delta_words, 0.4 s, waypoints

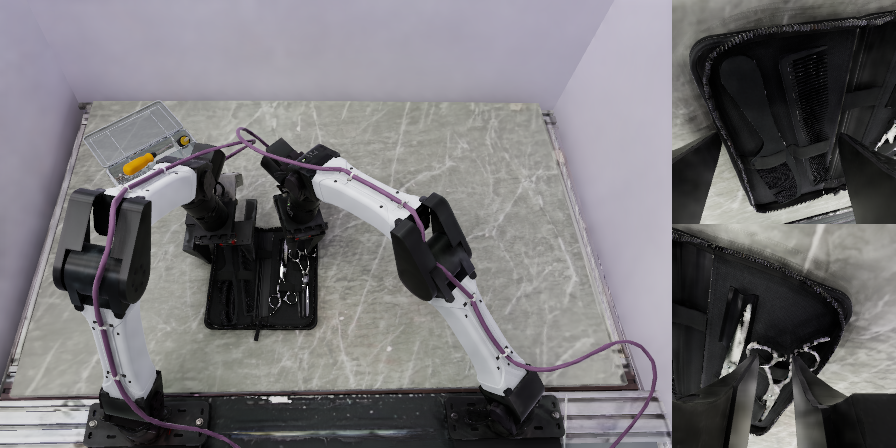R -41 928 500, -17 98 9, 94 13 32, 25. L -179 936 482, 24 97 7, 97 -23 -3, 88. Camera 960, 3 86 51, 100 -4 0

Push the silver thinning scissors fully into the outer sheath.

R left 1 up 11 away 2 tipaway 1 tipleft 1 open 1 L right 10 down 3 away 2 tipaway 1 cw 1 tipright 2 open 1
